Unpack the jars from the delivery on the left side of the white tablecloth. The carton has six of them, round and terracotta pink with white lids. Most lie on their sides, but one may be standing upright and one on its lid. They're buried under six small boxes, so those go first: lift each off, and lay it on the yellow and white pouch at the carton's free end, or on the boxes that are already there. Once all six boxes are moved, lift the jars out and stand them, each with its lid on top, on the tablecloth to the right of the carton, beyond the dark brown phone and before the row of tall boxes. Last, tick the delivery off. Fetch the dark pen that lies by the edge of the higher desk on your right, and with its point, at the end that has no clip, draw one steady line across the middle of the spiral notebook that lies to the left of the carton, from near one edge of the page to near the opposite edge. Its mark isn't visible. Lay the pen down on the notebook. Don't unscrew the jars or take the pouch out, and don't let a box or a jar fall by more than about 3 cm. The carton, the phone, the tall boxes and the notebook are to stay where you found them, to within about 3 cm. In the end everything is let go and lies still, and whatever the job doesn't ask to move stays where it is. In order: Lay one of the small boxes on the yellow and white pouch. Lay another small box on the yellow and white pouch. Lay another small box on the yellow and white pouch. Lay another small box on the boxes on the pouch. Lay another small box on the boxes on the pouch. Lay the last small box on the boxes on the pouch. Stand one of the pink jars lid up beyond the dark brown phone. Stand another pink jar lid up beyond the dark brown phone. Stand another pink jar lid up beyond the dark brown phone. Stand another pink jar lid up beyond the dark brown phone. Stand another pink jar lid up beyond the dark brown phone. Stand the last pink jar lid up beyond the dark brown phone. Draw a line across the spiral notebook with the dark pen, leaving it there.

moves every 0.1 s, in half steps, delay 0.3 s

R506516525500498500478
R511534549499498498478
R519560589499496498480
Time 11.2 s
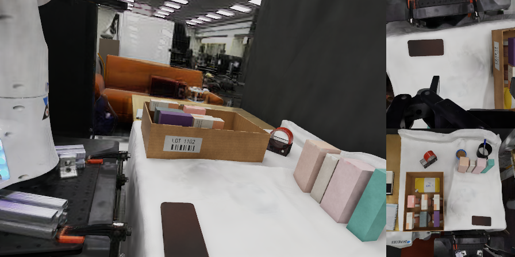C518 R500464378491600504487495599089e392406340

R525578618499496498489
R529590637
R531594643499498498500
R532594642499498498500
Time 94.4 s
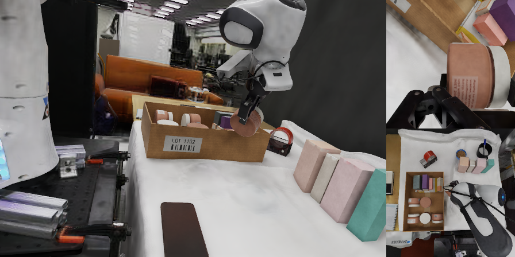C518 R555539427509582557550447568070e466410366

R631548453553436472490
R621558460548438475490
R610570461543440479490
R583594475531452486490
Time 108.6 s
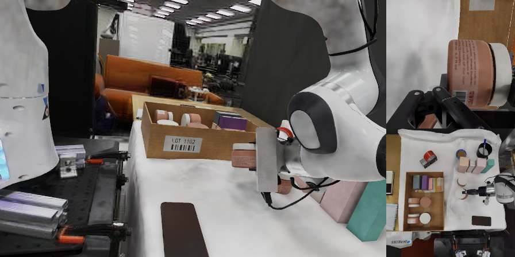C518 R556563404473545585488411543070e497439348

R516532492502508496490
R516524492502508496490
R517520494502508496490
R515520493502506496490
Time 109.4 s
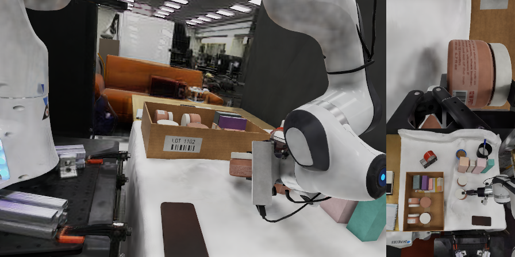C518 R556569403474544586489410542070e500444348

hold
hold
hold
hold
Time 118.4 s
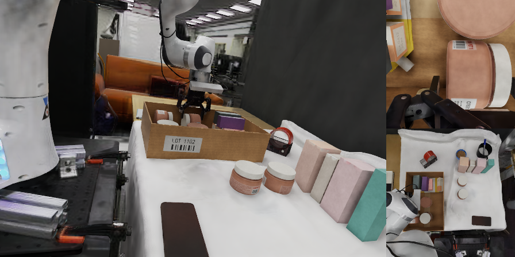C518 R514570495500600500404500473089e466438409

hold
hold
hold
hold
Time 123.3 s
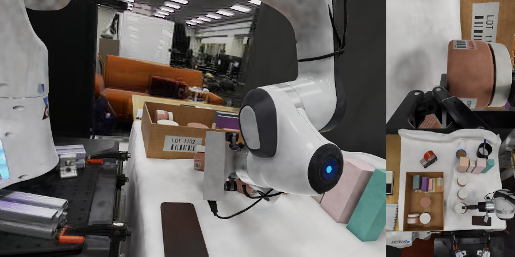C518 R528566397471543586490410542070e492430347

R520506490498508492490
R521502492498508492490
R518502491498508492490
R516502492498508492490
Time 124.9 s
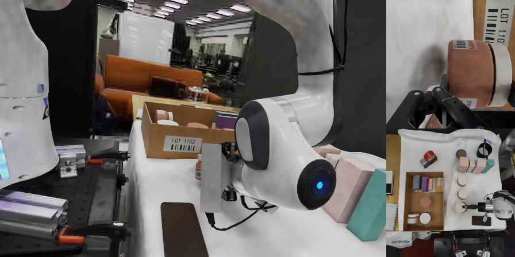C518 R530572396477543587489410542070e494434346

hold
hold
R502502499500500500519
R502502499500500500519
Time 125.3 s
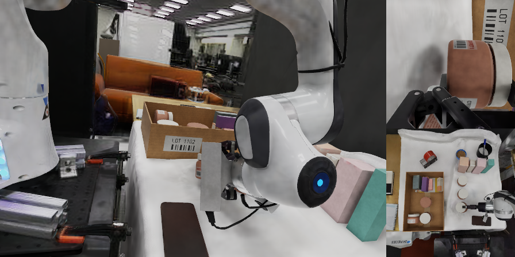C518 R530571396477544587489410542070e494433346

R502502499500500500519
R502502499500500500513
hold
hold
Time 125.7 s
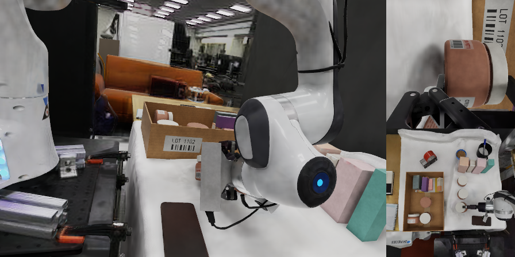C518 R530571396477544587489410542080e494433346

hold
hold
hold
hold
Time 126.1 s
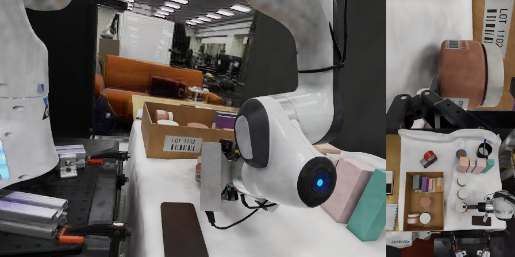C518 R530571396477544587489410542089e494433346

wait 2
R507502477
R514502457
R516496439
R516488430498496501500
R503442444491496501500
R494398464483496499500
R489364509470496497500
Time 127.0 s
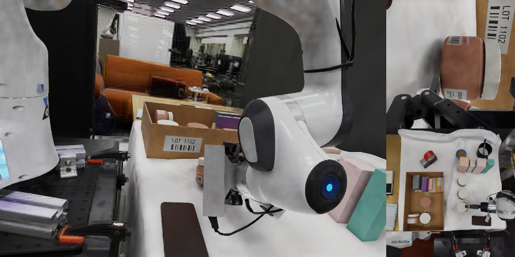C518 R532571390479545587489411543089e493432345

R480342545459496494500
R478376595446496493500
R476416634440498490500
R475458660438498491468
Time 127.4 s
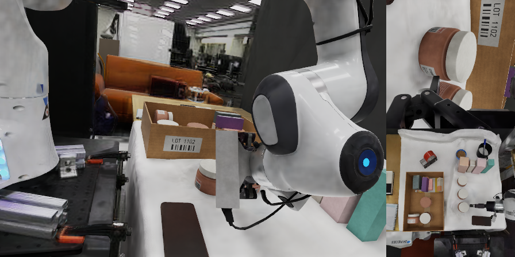C518 R535562384480549585487413547089e488426344

R479486665438498491468
R489500659440500490470
R502504653442502489479
R512504652443502488488
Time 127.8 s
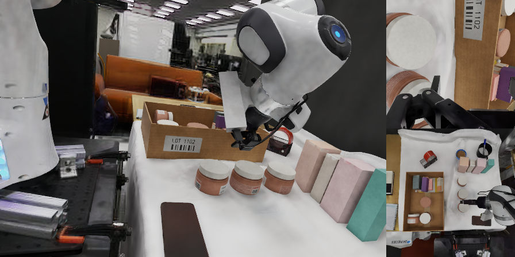C518 R536545406483572567482431570082e468409357

R524500656445504487500
R533502662447504486500
R539510668447504486500
R543518671447504486500
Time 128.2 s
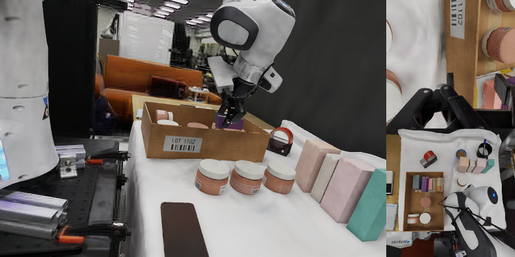C518 R534544430487590542478456587056e461408369

R545524671445504487500
R547526666445506487500
R550528664442506486500
R549542623448504487500
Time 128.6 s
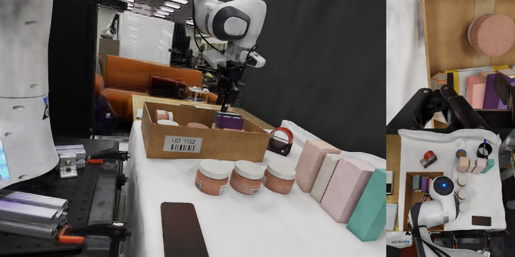C518 R535541456495598518477481595056e461413382

R547558586454502486500
R544556546468502489500
R539546521479502492500
R530530507487502494500
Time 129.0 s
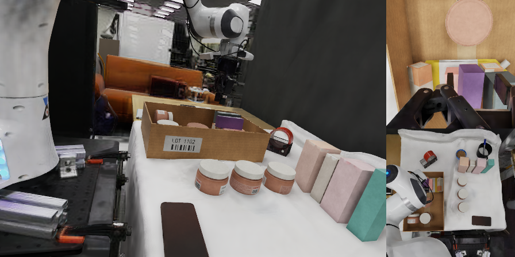C518 R537541477499600494478506597056e463425399

R523516500491500496500
R513510499491500496500
R509510499492500498500
R505512501493500497500
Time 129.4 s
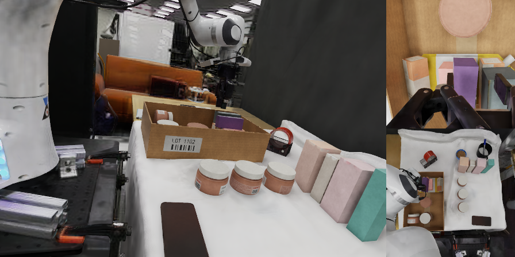C518 R540546481502599486479514597056e466435407

R504512502
R499510503
R498504501
hold
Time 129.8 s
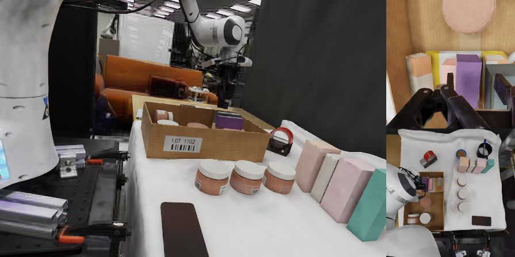C518 R542546481503598483479517596056e466436408

R499496498
R499496498
R498496497
R498496497
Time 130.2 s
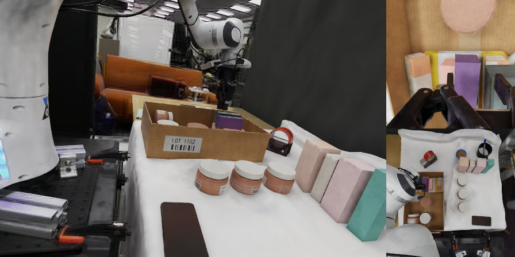C518 R542548482504598482479518596056e467438409

R498498497
R498498497
R498498497
R498498497
R493512492503498501500
R488526488505496501500
R488540484505496501500
R487550482505496501500
R490552483505496501500
R492554486505496501500
R493546488505496501500
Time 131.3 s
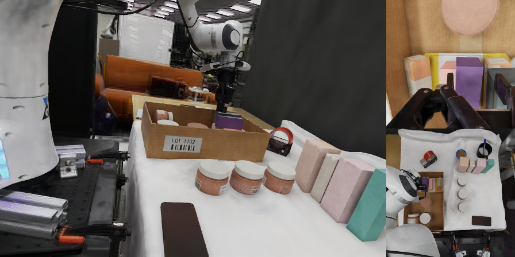C518 R541551480504598482479518596056e466438409

R495544489
R495542489
R498542489
R498540489
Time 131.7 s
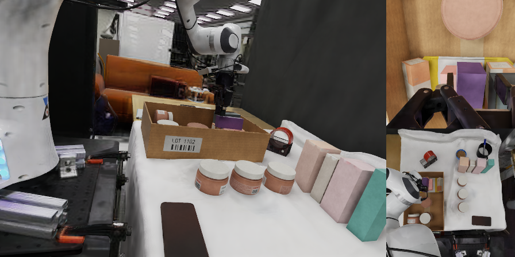C518 R540554479504598483479517596056e466437409

R499540491
R501540490
R501540490
R501540490
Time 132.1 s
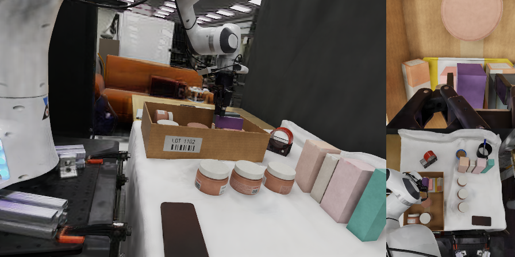C518 R540554479504599483479517596056e466437408

R501540490
R501540490
R501540490
R501540490
R502540492
R500500500500500500500
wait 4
R497498499
R496492498501498502500
R491494494
R486498492
R487510489
R488524488
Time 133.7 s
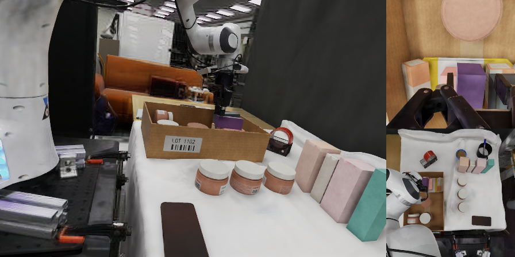C518 R540553479504599483479517596056e466437408

R492534491
R495538496
R498530501504498500500
R503522505506498499500
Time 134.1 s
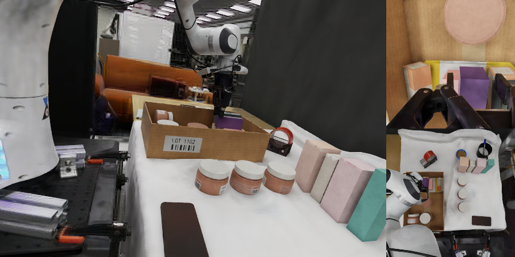C518 R539555477503598482479518596056e466436408

R504514507506498499500
R503510510506498499500
R503508510
R502508508
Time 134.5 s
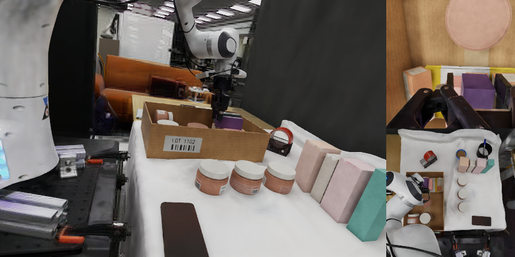C518 R538558476503598482478518596056e466437408

R501508506
R500506504
R501504502
hold
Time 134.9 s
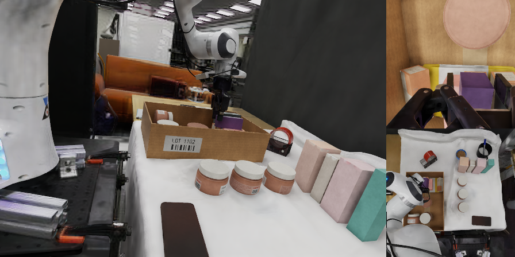C518 R538559477504599483478517596056e466437408

hold
hold
hold
hold
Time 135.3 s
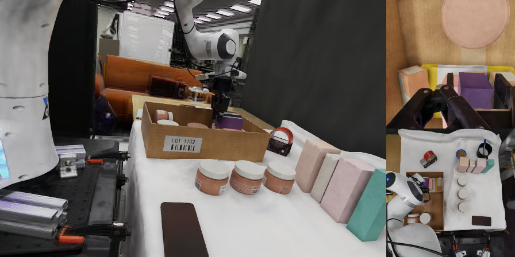C518 R538559477503599485478516596056e467437408

R500500500500498500460
R500500500500500500460
R500500500500500500460
R500500500500500500460
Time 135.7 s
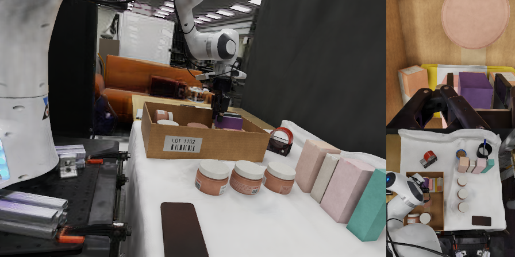C518 R538559477503599485478516596056e467437408

R500500500500500500465
R502500499500500500468
R502500499500500500468
R502500499500500500468
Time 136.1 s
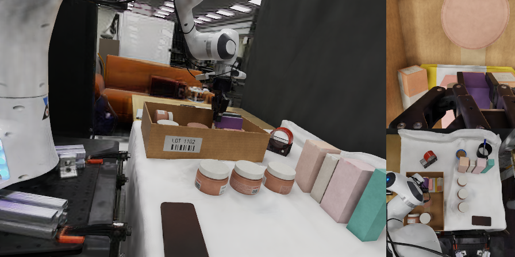C518 R538559477503599485478516596032e467437408

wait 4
R502496499508498502490
R501490497518496506490
R504488500523496507490
R505484497524496509490
R517486501519496507490
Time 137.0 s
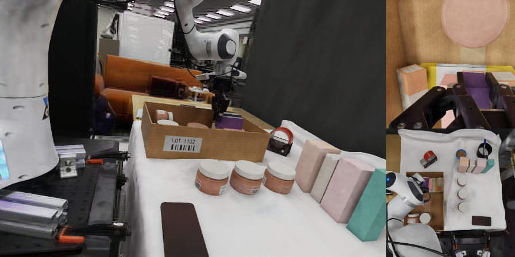C518 R539559478504599486477514596032e467437408

R526488508513498506490
R528492516510500505490
R531498524508500505490
R521506527507500503490
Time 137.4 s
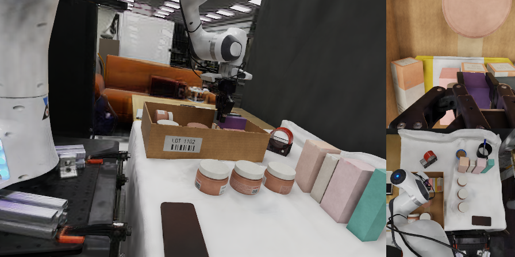C518 R542559478502600495474505596033e470435405

R508516525
R499514522
R495512519
R496512516
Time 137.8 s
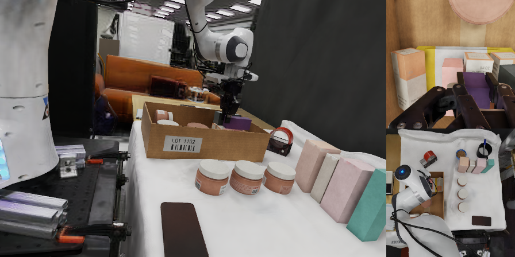C518 R548558477501600498473502596033e472436403

R495512515
R496512512
R497512507
R497512502
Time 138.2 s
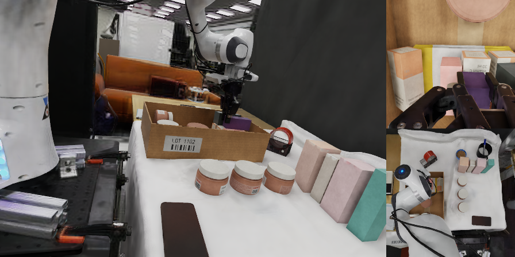C518 R548558479501600499473501596033e473437404

R497512499
R498510497
R497510495
R497510495
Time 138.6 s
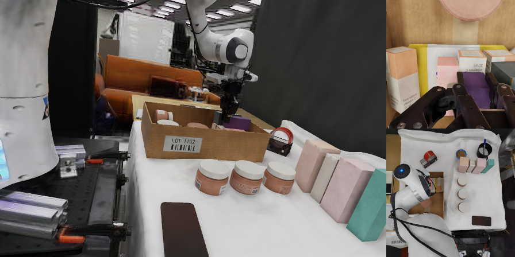C518 R548559480500600501474500596033e473438404

R498510492
R498510492
R498510492
R498510492
R497506495
R498500497
R497498499
R498496501
R499500503
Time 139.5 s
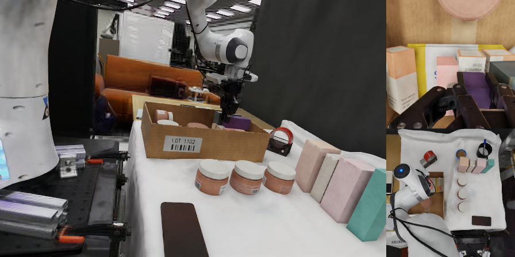C518 R548559481500600501474499596033e473439404

R498502501
R498504501
R498502501
hold
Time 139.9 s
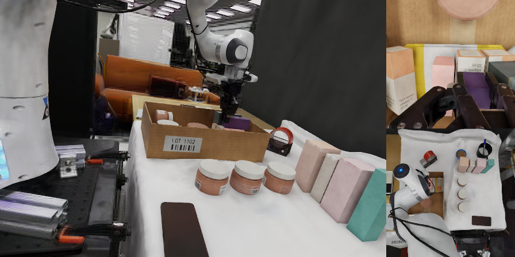C518 R547559482500600501473499596033e473439405

hold
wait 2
R498500497498500501514
R498500497498500501512
R498500497498500501512
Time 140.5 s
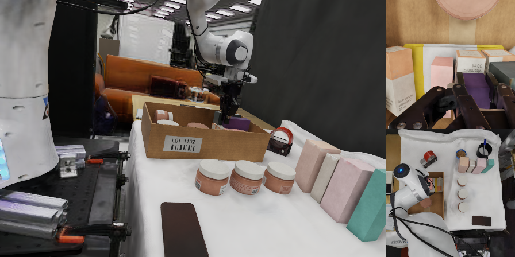C518 R548560482500600500473499596033e474440405

R499498498500500500506
R499464498
R498432497
R494408494499502498500
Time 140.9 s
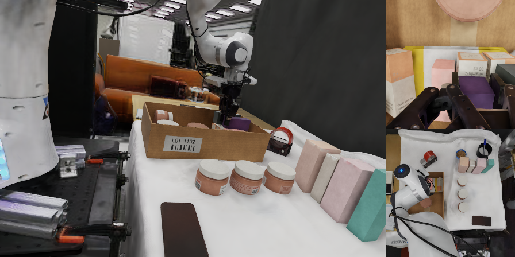C518 R547562481499600500473500596045e474441405

R490394487499504498500
R491412496500522496500
R492436507500540493500
R494462518501560490500
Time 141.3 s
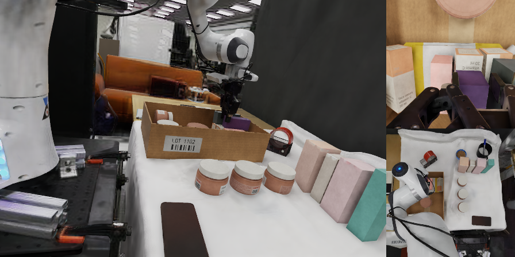C518 R548557483499600500473500596045e473439405

R496478528501574490500
R501482537502582487500
R508484544502584485500
R513488548502586485500
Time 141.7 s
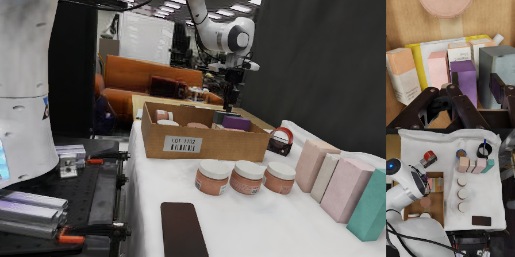C518 R547548486502600501492499600045e470436405

R516492549502588485500
R515496552502588485500
R515500552502588485500
R514504554502588485500
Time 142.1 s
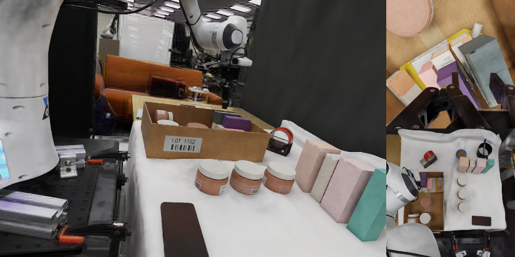C518 R547547493509600500533497594045e466439410

R514506557504588484500
R515506556504584484500
R515506556504582484500
R518510545503570486500
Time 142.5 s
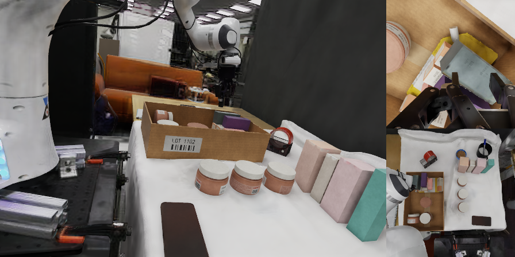C518 R546547500514599496569493572045e464446416

R523516538503558486500
R527534521503538489500
R530548507502524492500
R530554496501514495500
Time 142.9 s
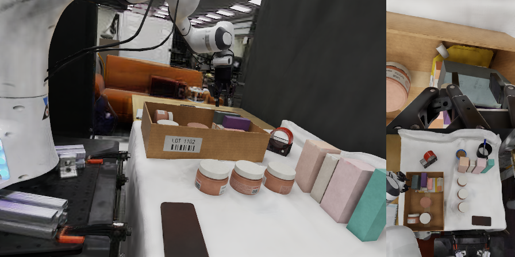C518 R546549508518598491590487541045e463458421

R532552487502510496500
R531530486503508498500
R529510487505506497500
R527494486505506497500
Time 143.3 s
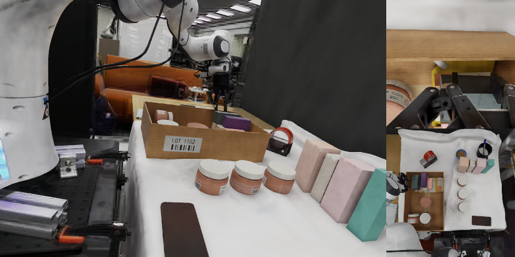C518 R547558509519597488594485531045e465468422

R524486485505504497500
R521486478505504497500
R518486472503504498500
R514484473
